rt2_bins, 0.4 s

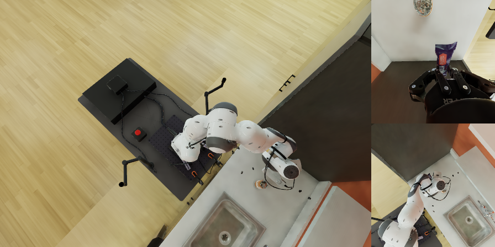R 477 299 226, 0 40 -92, -100 0 0, 31. Camera 155 -225 1423, -23 25 -94, 75 67 0

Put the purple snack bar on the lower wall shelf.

0 136 116 176 129 128 72 255
